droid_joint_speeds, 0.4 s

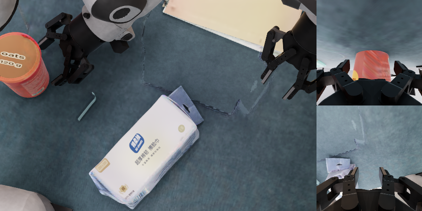R joints 25 2 -18 -134 15 110 -21, 380 -150 161, -45 17 -88, -42 -91 4, 40. L joints 14 29 -23 -132 42 102 -38, 333 312 35, -54 62 -57, -76 -65 0, 85. Camera 72 -11 903, 27 8 -96, 28 -96 0

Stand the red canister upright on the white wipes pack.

[0.00, 0.00, 0.00, 0.00, 0.00, 0.00, 0.00, 0.53, 0.04, -0.04, 0.03, -0.09, 0.04, 0.06, 0.00, 0.01]
